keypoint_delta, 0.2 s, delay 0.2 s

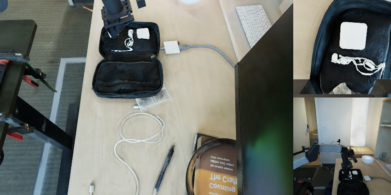R -122 505 533, 22 98 4, 20 0 -98, 33. Camera 542, 1 89 46, 100 -1 0

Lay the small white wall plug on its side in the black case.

R501505500497502511502500486
